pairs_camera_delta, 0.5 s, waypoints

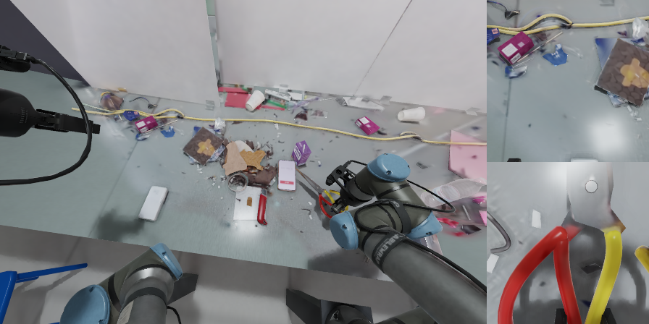R 357 169 705, 0 49 87, 77 -55 31, 24. L -374 -81 417, 5 -2 100, 99 14 -5, 88. Camera 764, 0 -49 -87

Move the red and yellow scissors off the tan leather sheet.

R: position x=+59 y=+59 z=-6 rotation rx=+0.2 ry=-1.9 rz=-4.4 grip=-23
